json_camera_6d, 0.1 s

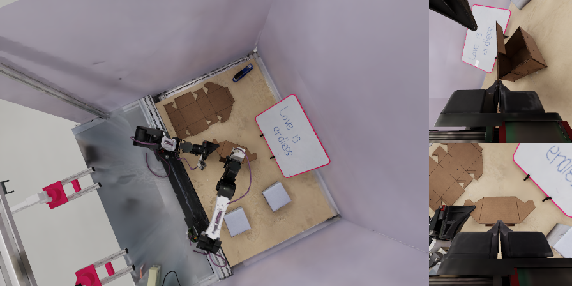R 102 80 1289, 23 -64 73, 95 32 -2, 0. L 15 25 1383, 98 15 14, -20 57 80, 2. Camera 1490, 0 -9 -100
{"right": {"position": [0.102, 0.080, 1.289], "rotation": [0.218, -0.698, -0.682, 0.947, 0.319, -0.024], "gripper": 0.000}, "left": {"position": [0.015, 0.025, 1.383], "rotation": [-0.039, 0.811, -0.584, -0.201, 0.566, 0.799], "gripper": 0.002}}

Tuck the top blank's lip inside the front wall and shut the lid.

{"right": {"position": [0.101, 0.081, 1.300], "rotation": [0.237, -0.744, -0.624, 0.947, 0.320, -0.022], "gripper": 0.000}, "left": {"position": [0.015, 0.024, 1.383], "rotation": [-0.038, 0.811, -0.584, -0.201, 0.566, 0.800], "gripper": 0.000}}
